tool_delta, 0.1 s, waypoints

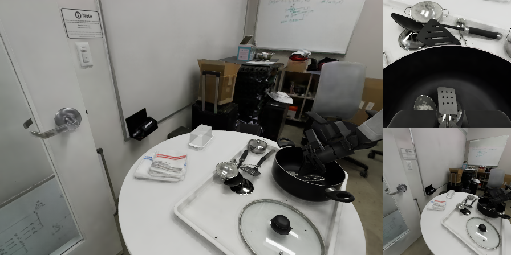R 451 520 604, -70 67 25, 33 -1 94, 4. Camera 579, 1 46 89, 100 -1 0

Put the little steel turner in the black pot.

R481486505502498502523
